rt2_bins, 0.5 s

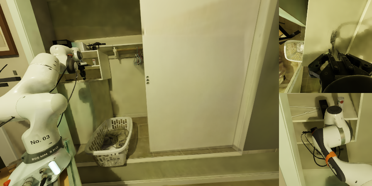R 673 -377 846, 19 -12 -97, 84 -49 22, 25. Camera -592 -87 861, 70 -68 -23, -71 -70 -8

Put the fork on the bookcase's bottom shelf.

0 130 127 118 128 129 127 183
